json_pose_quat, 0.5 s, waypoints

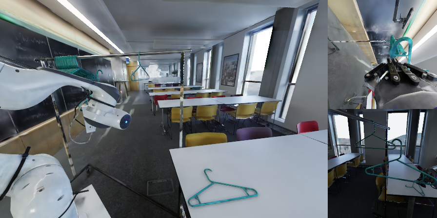R 257 329 500, -10 99 3, 3 -3 100, 9. Camera 54 -458 683, 70 65 -28, 67 -74 -3
{"arm": {"position": [0.257, 0.329, 0.500], "rotation": [0.044, 0.025, -0.695, -0.717], "gripper": 0.009}}

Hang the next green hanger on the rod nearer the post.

{"arm": {"position": [0.354, 0.137, 0.468], "rotation": [0.049, 0.036, -0.695, -0.716], "gripper": 0.000}}
